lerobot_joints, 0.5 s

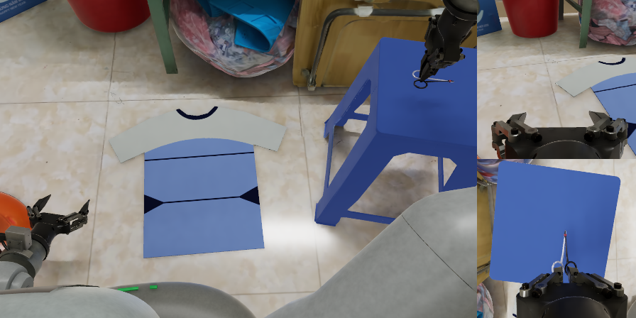R joints 78 47 -146 64 -128 -12 69, 502 -540 505, 0 0 -100, -100 7 0, 8. L joints 83 -74 -23 -93 -11 12 0, 435 214 138, 82 -13 -56, -17 -99 -2, 97. Camera 24 -187 1167, 44 -2 -90, -4 -100 0
{"right_j1.pos": 77.8, "right_j2.pos": 47.4, "right_j3.pos": -145.6, "right_j4.pos": 63.5, "right_j5.pos": -128.0, "right_j6.pos": -11.7, "right_j7.pos": 69.1, "right_grip.pos": 8, "left_j1.pos": 83.0, "left_j2.pos": -74.0, "left_j3.pos": -22.8, "left_j4.pos": -93.4, "left_j5.pos": -11.1, "left_j6.pos": 12.1, "left_j7.pos": 0.1, "left_grip.pos": 100}

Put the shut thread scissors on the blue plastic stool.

{"right_j1.pos": 69.4, "right_j2.pos": 46.1, "right_j3.pos": -143.2, "right_j4.pos": 51.2, "right_j5.pos": -129.0, "right_j6.pos": -23.9, "right_j7.pos": 71.0, "right_grip.pos": 0, "left_j1.pos": 83.0, "left_j2.pos": -74.0, "left_j3.pos": -22.8, "left_j4.pos": -93.4, "left_j5.pos": -11.1, "left_j6.pos": 12.1, "left_j7.pos": 0.1, "left_grip.pos": 100}
